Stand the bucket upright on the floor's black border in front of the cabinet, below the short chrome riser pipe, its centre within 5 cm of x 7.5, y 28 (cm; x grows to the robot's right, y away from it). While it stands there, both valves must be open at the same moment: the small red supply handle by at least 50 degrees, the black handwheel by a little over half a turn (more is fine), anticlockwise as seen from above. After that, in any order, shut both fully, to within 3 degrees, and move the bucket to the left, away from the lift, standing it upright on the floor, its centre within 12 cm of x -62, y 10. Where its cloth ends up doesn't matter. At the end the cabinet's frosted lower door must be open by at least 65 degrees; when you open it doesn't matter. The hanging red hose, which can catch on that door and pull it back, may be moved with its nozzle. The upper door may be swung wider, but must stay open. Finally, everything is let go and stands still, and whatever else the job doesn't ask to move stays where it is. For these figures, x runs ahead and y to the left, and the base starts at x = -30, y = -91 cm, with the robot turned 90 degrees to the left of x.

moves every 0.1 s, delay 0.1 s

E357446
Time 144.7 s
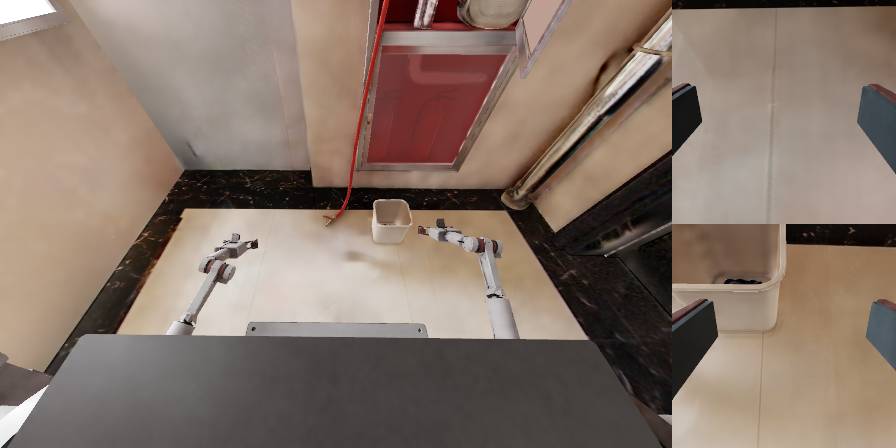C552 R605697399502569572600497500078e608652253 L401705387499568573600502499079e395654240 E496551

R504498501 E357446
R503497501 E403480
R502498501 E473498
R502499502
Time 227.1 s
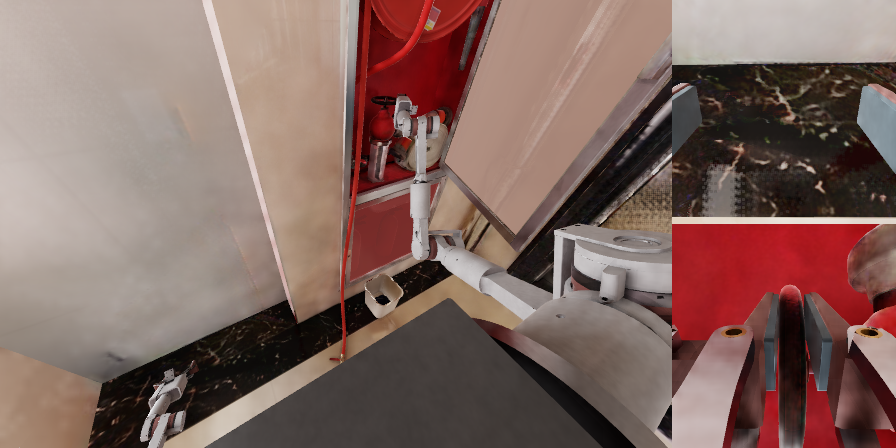C541 R560548490514500599500600500014e564615357 L340759318463568564588502548079e414652210 E471541

R499500497500505499506
R498500495500510499500
R494498495500510499500
R493498495500509499500
R493499496500509499500
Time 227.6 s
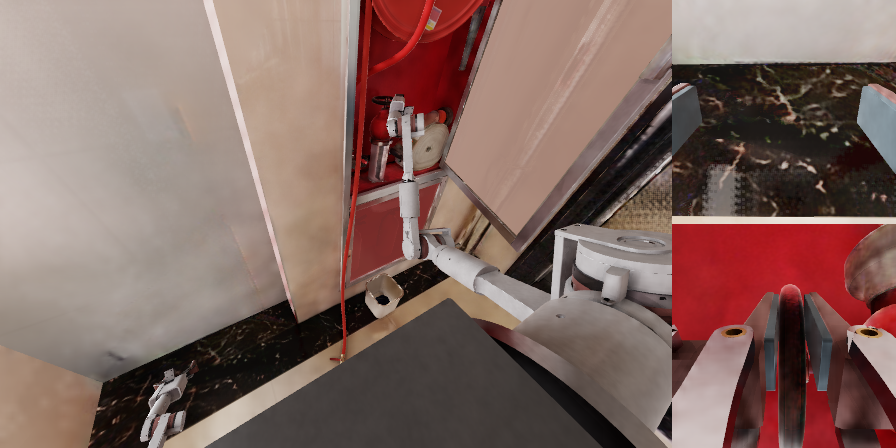C541 R559548489527500596500600500014e556613356 L340759318463568564588502548079e414652210 E471541

R493498497500510500500
R492498497500510500500
R491498497500509499500
R492498497500509499500
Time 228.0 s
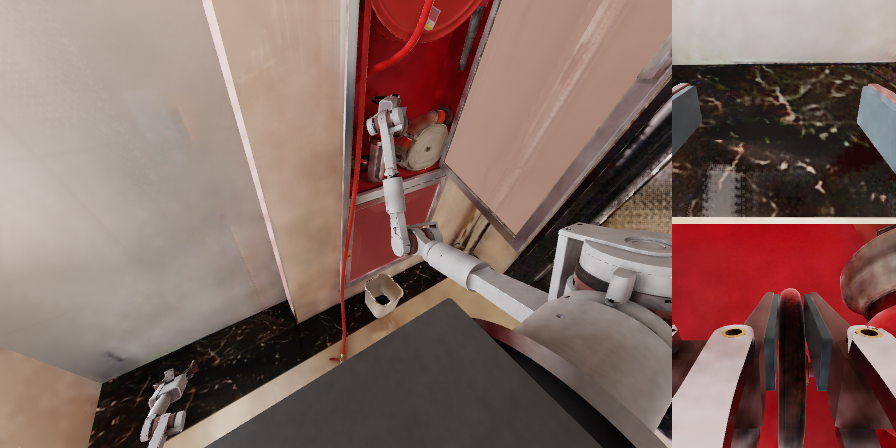C541 R558548487542500591500600500014e548609356 L340759318463568564588502548079e414652210 E471541

R492498497500510500500
R491497498500510500500
R492497499500509499500
R494499500499505499500
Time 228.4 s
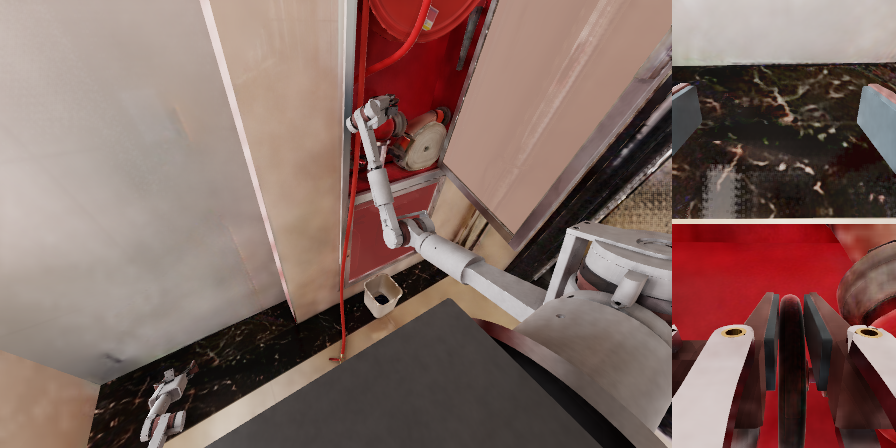C541 R556548486556500583500600500014e542602357 L340759318463568564588502548079e414652210 E471541

R496498500
R498498500500500500515
R498500500500499500515
R498500500500499499512
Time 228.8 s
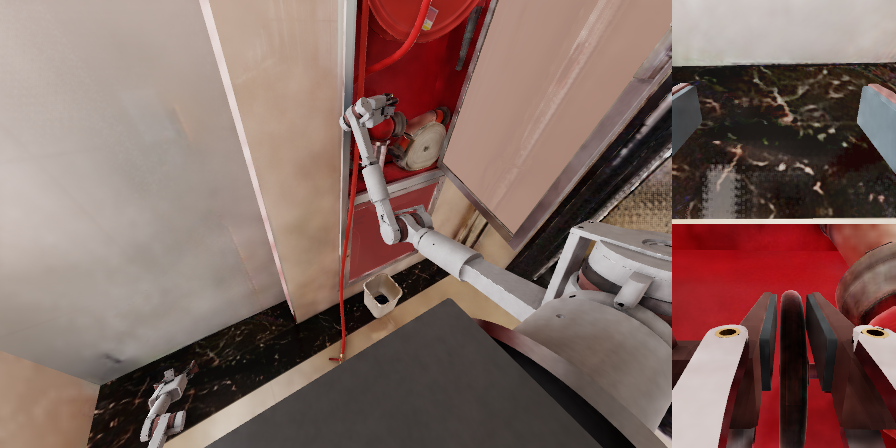C541 R553547486557501582500600499026e540599358 L339759317463568564587502548079e414652210 E471541

hold
hold
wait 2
R495499493500501500510
R492499487500502500510
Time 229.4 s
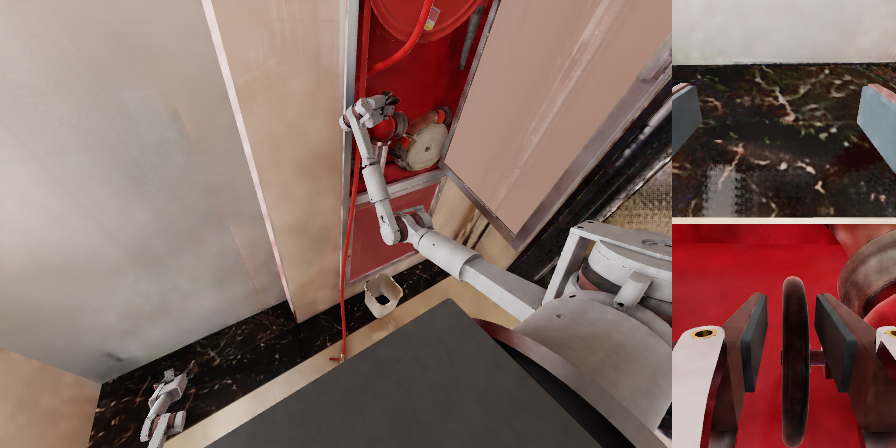C541 R553547485558500582501600499029e539600358 L340759318463568564588502548079e414652210 E471541

R490500488500502500507
R492500491e489500494
R494499493
R495501494500501501500
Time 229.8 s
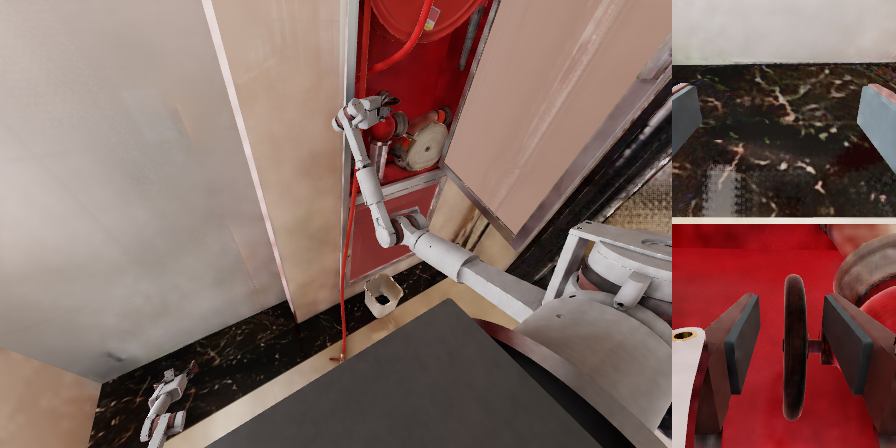C541 R550547481560500580501600499036e536600356 L340759318463568564588502548079e414652210 E471541

R497500495
R497499496
R497499496
R497500496500501500500
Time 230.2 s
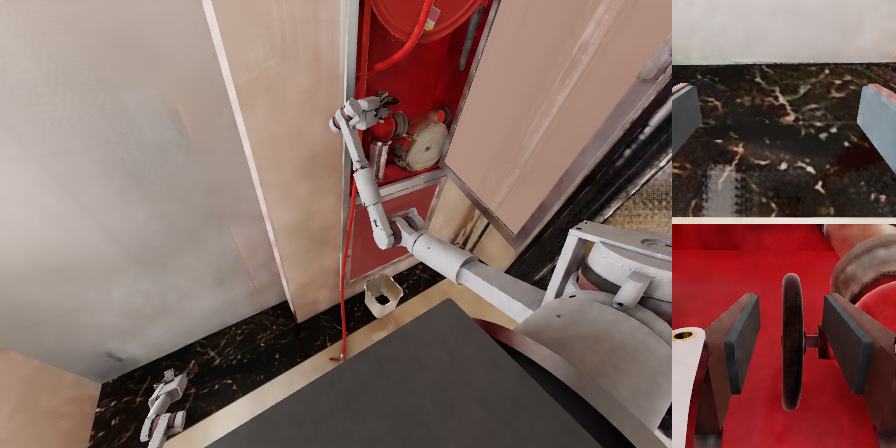C541 R548547479560501580500600499036e535600355 L340759318463568564588502548079e414652210 E471541

R497500496
R497499498
hold
hold
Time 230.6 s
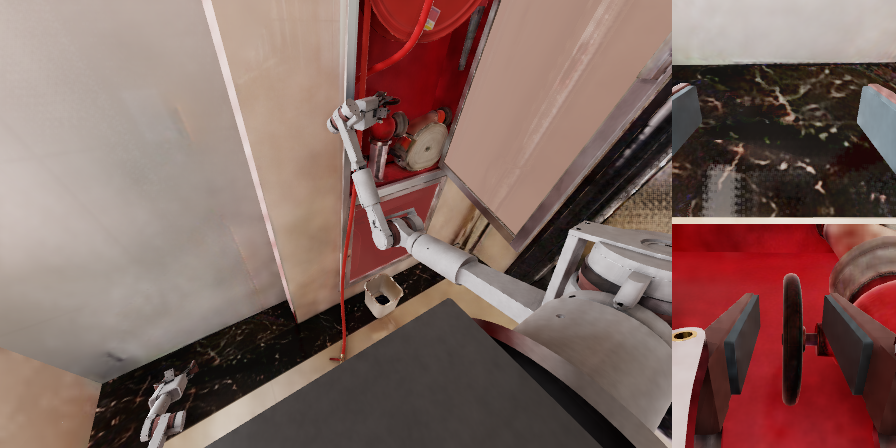C541 R548547477561501579500600499036e534602353 L340759318463568564588502548079e414652210 E471541

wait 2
R500500491500492499500
R501501482500485499500
R503503477500483500500
R503505478500483499500
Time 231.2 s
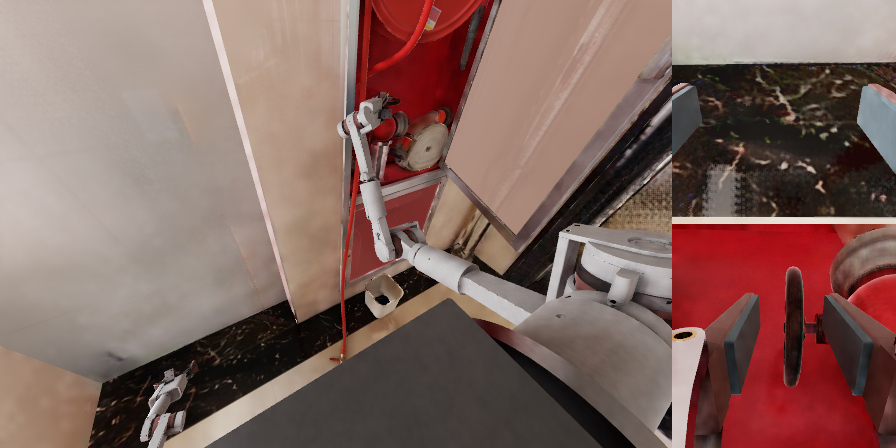C541 R547547472548500588502600499036e537610349 L340759318463568564588502548079e414652210 E471541

R503506479500483499496
R502510482499483499500
R503509485497486496494
R503511487495489491500
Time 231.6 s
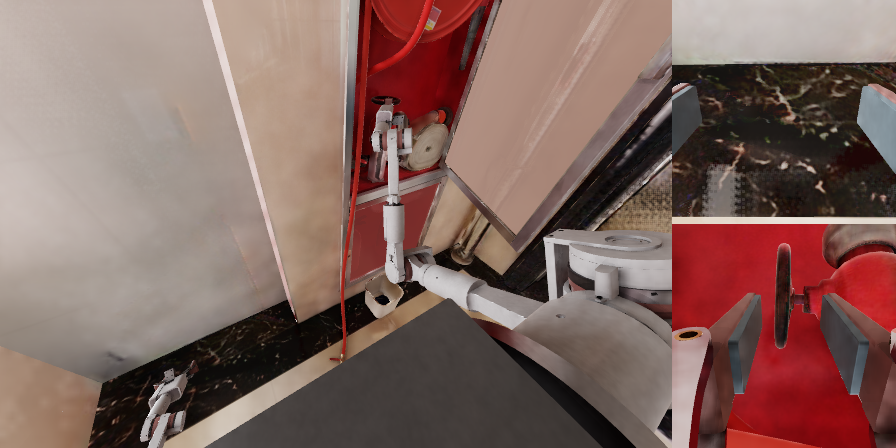C541 R546550464523501597505600498033e546623342 L340759318463568564588502548079e414652210 E471541

R502511490494490488494
R502511491494490488495
R501512492494490488494
R501513492494490487500
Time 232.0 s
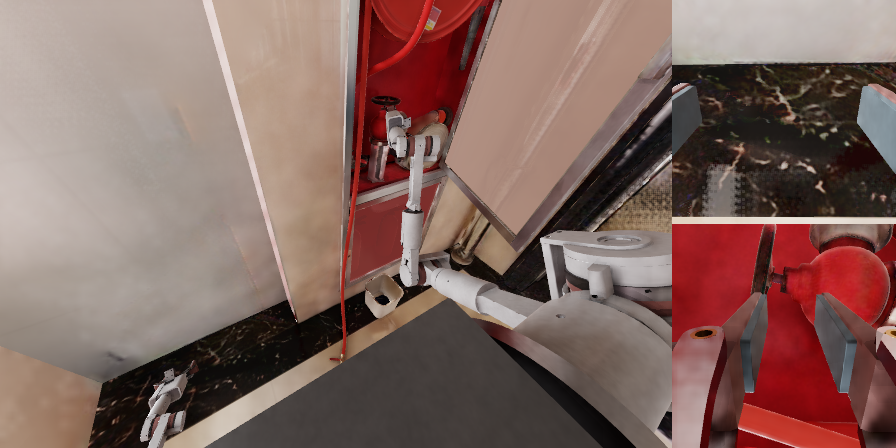C541 R546554459508507599524597492027e557627343 L340759318463568564588502548079e414652210 E471541

R502512493494491487494
R502513493494491488500
R502513493494490488494
R501513494494490487500
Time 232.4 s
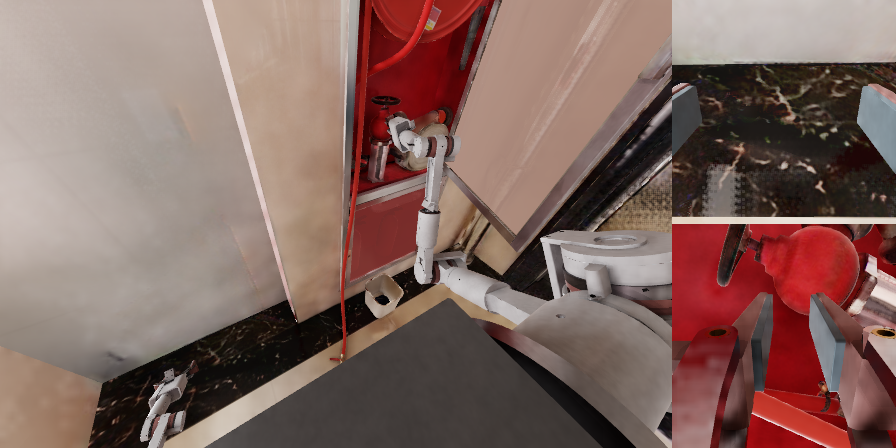C541 R546561456494516599544589488021e568628346 L340759318463568564588502548079e414652210 E471541

R501512494494491487494
R500512494494491487495
R499513495494490487494
R498513496494490488500
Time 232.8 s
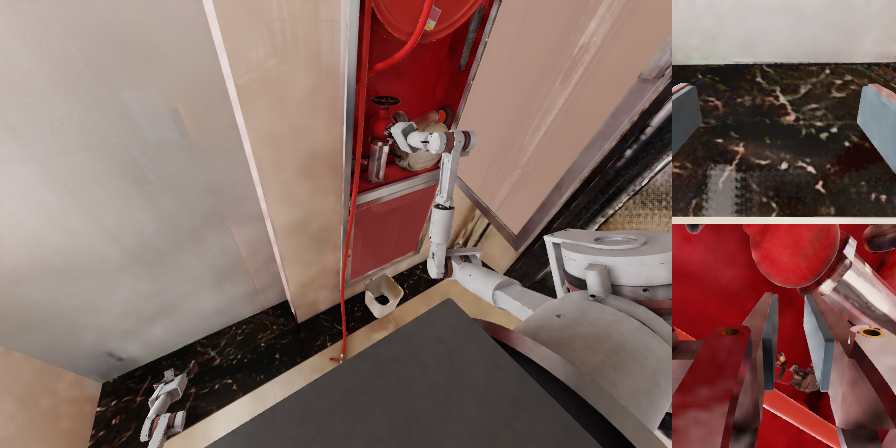C541 R546567453484528595563577488014e578626349 L340759318463568564588502548079e414652210 E471541

R498512497496490488500
R497511498498489487500
R497512498499489487500
R497511499499490487500
